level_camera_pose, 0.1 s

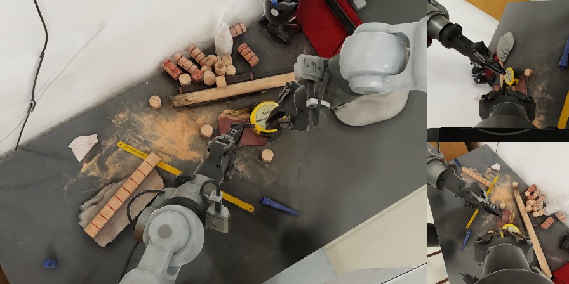R 107 1011 285, -41 91 -9, 0 9 100, 12. L 53 1014 279, 44 49 76, 2 84 -55, 10. Camera 1098, 0 97 24, 100 0 0
R527753321459591491500509600012 L513753320544549576502584445010

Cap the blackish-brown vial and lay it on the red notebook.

R526753321458590492500509600000 L515753320544549575503583445000
